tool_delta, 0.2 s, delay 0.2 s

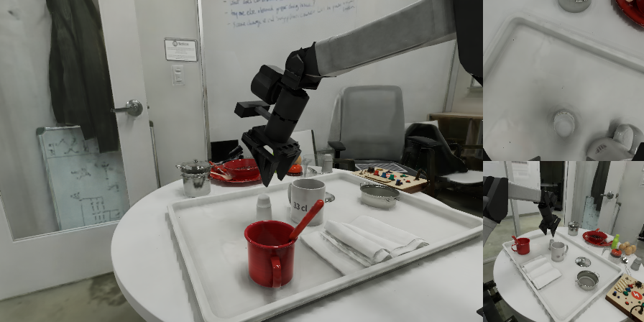R 71 188 557, -34 88 33, 69 -1 72, 52. Camera 316, -1 25 97, 100 3 0

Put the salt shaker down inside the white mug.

R500500513500499501500
